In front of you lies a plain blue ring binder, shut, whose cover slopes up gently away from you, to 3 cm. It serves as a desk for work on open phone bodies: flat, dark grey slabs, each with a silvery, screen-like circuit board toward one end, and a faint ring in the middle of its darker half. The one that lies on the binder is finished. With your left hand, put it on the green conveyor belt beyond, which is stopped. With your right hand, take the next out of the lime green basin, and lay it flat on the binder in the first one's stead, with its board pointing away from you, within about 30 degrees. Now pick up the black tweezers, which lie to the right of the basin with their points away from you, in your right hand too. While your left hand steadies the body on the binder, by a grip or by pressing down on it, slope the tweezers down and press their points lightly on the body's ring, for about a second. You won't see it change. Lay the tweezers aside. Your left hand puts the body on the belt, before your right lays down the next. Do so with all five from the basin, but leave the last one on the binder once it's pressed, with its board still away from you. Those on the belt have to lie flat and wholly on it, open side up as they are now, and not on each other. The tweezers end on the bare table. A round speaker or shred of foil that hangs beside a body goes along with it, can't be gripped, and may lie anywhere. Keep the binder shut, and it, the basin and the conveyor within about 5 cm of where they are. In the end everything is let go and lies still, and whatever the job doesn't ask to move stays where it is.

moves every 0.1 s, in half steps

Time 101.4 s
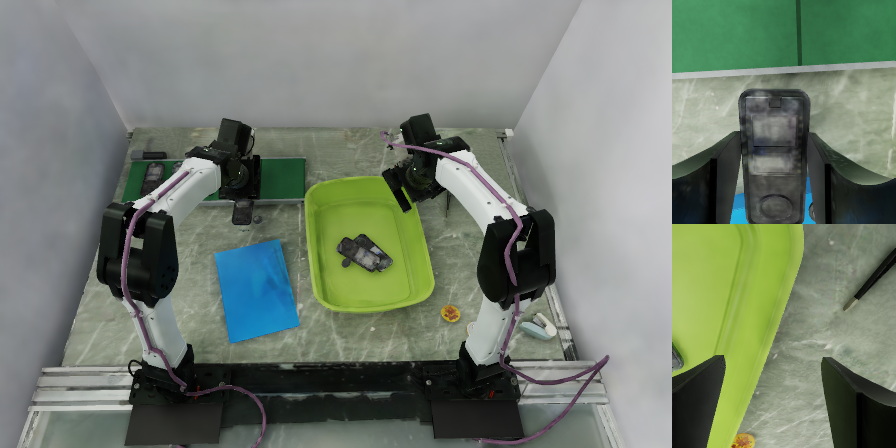C558 R552706398499592538585481549068 L450715409500586551600499502046

R359470406460438501500 L443482673512498501490
R357480410463436506500 L445502655510498502490
R367522420471444508500 L454512616509500504490
R376556434477450512500 L465508594511502503490
R411572458489464510500 L477494573513502503490
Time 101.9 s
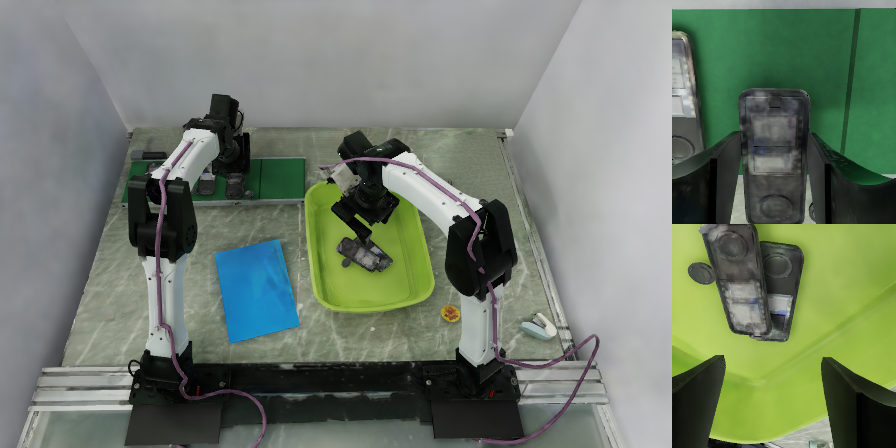C558 R525713379490599509562499578068 L441724430497588546600500506046

R441580481497476508500 L482480566517504502490
R464556505506488508500 L485472557519502502490
R472528524514492509500 L486472552519502502490
R474502532517494511500 L488468547519502502490
R477490530516494510500 L490464546520502503490
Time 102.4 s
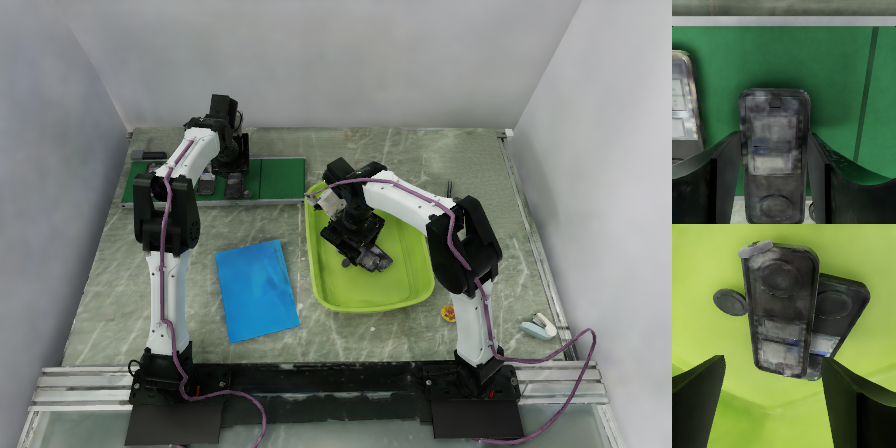C558 R521725374491600503557503582068 L439728432497589545600500507046

R482486527514496509500 L492460545521502502490
R486484525513496507500 L494456546521504502490
R488482524513496507500 L493456547521504502490
R488480524514496509500 L493456547521502502490
R488480524514496509500 L494460541521502501490
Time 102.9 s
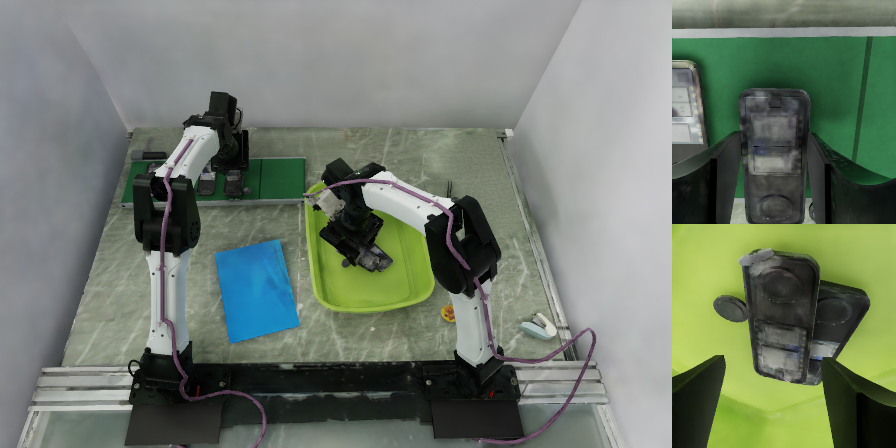C558 R521726375491600504556502583068 L439725435497588547600500506046

R487480523513496507500 L494474532516500501490
R491480518510498506500 L495484521512500501490
R496480513509498504500 L498488514507500501490
R497482511506500503500 L501492506
R497482508506500503500 L502494504
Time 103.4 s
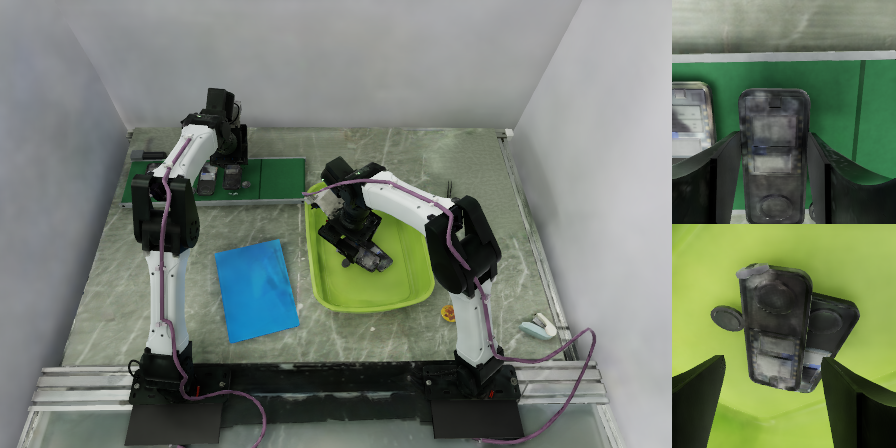C558 R520726377489599506555501584068 L438723438497585552600500505046

R498482505 L503494501
R498484505 L502496499
R500490504 L502496499
L502496499
L502496499
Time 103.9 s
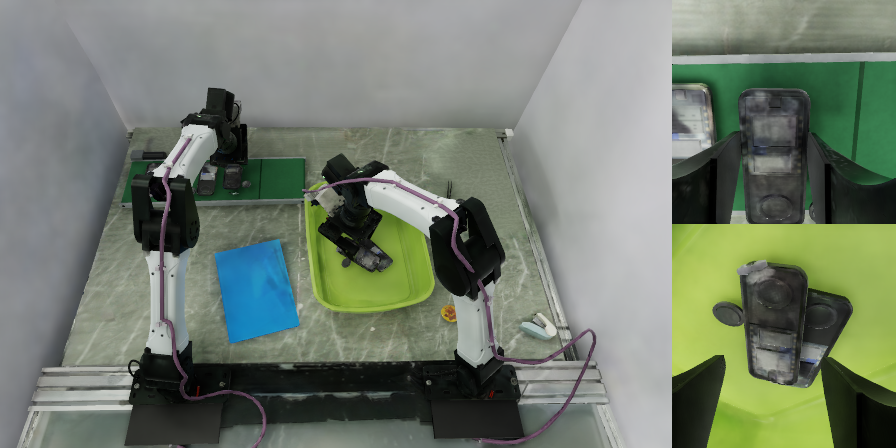C558 R519724377488599509555500584068 L438723438497585552600500505046

L502496499
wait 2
L503500496
L501500497
L500500496
hold
R499504498 L500502496
R501504497 L500502496
R501504497 L500502496
R497506515517506498500 L499518498
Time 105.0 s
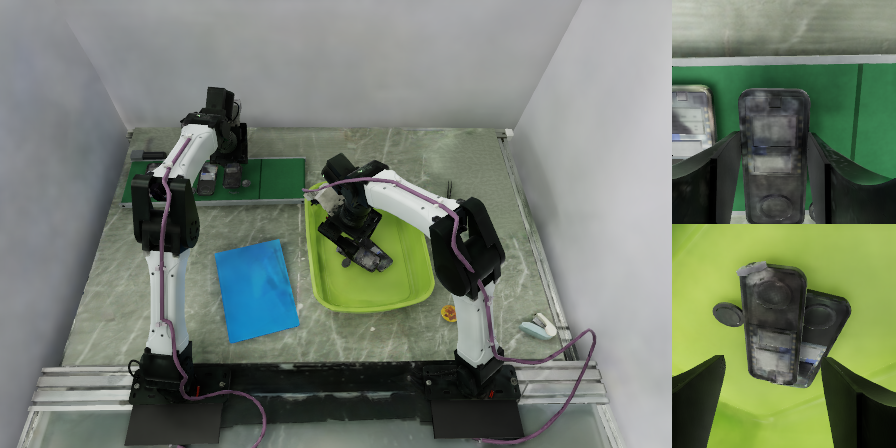C558 R519723377487599509555499584068 L438723439497585553600500505046

R492508529537510497500 L501534502500500500490
R492528520537510494500 L501542502
R496544497530508493500 L500550500
R492538488517504498500 L500544500
R492532488506502503500 L500536500
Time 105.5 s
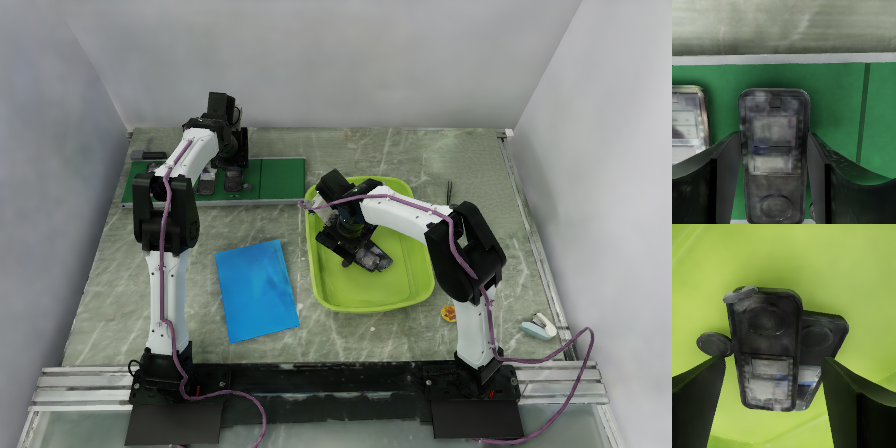C558 R519730378492597522555486582068 L438726438497585553600500505046

R495516494503502505500 L501528502
R497512495 L499524503
R502512490 L500522500
R504512487 L500520500
R504510487 L500520500
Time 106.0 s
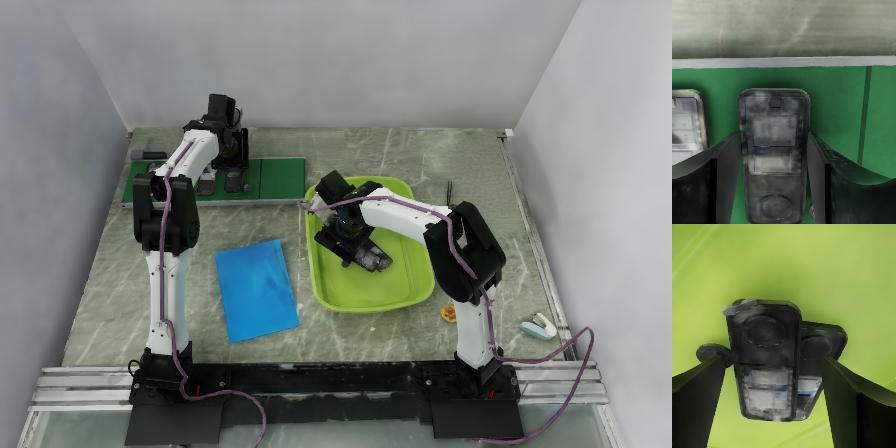C558 R518731379490596524555485582068 L439728439497585553600500505046

R506510486 L499520498
R506510486 L500514500
R505506488 L500510500
R500498496 L500506500
R496492500 L500506500
